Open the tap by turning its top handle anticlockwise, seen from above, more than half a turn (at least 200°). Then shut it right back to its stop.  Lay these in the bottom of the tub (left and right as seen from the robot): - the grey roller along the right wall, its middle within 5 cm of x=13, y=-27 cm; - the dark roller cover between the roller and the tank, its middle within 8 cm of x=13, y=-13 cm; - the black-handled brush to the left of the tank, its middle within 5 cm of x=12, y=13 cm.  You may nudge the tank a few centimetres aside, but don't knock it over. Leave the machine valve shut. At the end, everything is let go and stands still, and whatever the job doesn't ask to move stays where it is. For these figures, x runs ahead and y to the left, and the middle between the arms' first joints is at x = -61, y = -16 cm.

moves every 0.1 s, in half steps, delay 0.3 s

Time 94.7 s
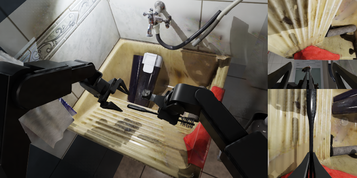C553 R492660334463591517540499592006e546609259 L456662352562575475538499592079e423571312

R471498519
R472496516
R474496515
R478496513
R478496513
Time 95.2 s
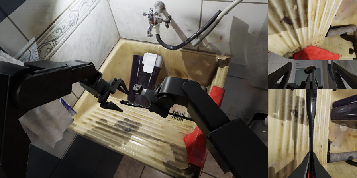C553 R485660340463591516538499593006e540609267 L456662352562575475538499592079e423571312

R478496513
R478496513
R483498511
R487498511
R491498509
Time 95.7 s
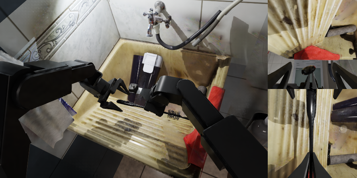C553 R481659341463591516538500593006e538608269 L456662352562575475538499592079e423571312

R491498509
R490498507
R490498507
R492498506
R497498504
hold
